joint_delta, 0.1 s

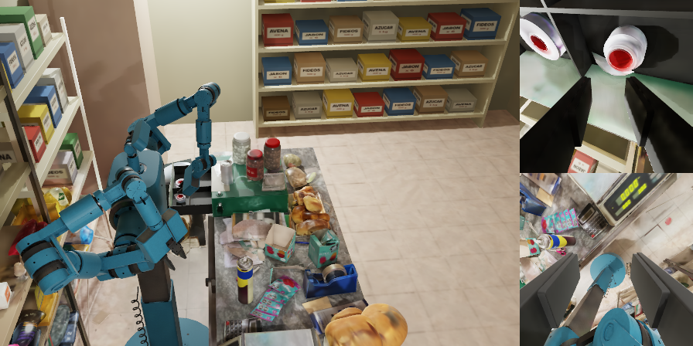R joints 103 49 115 104 142 -92 -108, 183 -494 459, 28 1 -96, -67 -72 -20, 42. L joints 150 -99 -109 -120 -152 44 -50, 130 346 101, -53 35 -77, -10 -93 -36, 28. Camera 341 -1552 1530, 8 81 -58, 100 -9 0

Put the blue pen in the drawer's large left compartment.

R500500500500500500500499 L498502501502500504502498
